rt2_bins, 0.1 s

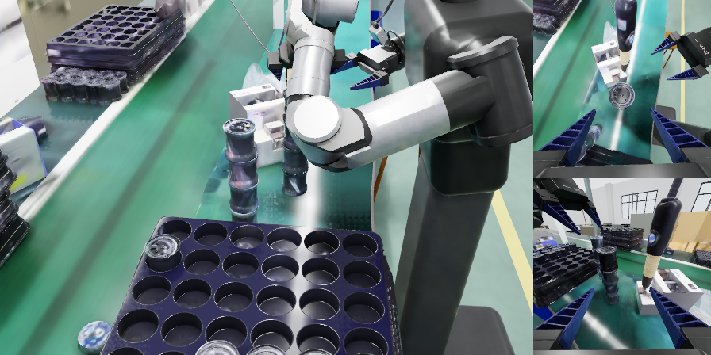R 194 -288 271, 85 49 -18, 50 -86 0, 103. L 300 -121 352, 11 -64 -76, -98 -17 0, 103. Camera 295 987 838, 6 -82 -57, -100 -8 0

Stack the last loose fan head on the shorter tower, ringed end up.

0 128 128 128 128 128 128 1 128 128 127 128 128 128 0
